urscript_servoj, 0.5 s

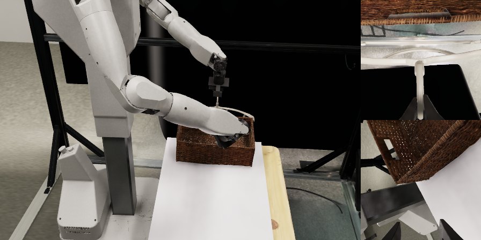R joints -26 -32 48 57 -11 -46 78, 474 -180 251, -38 63 -67, 52 -45 -73, 34. L joints 27 34 -60 -77 -47 36 72, 499 220 233, 0 21 -98, -100 8 2, 5. Torso joints -30. Base. Camera 391 -1547 1277, -4 82 -56, 100 5 0
servoj([-0.4513, -0.5646, 0.8418, 0.9917, -0.1947, -0.8071, 1.3695]) # right
rq_move(159) # right
servoj([0.4640, 0.6006, -1.0524, -1.3442, -0.8129, 0.6211, 1.2619]) # left
rq_move(240) # left
set_torso([-0.030])
set_base([0.000, 0.000, 0.0000])

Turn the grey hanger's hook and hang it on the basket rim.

servoj([-0.4674, -0.5783, 0.8797, 0.9920, -0.2420, -0.8058, 1.3477]) # right
rq_move(158) # right
servoj([0.4378, 0.5543, -1.0231, -1.2763, -0.8333, 0.5892, 1.2295]) # left
rq_move(255) # left
set_base([0.000, 0.000, -0.0007])
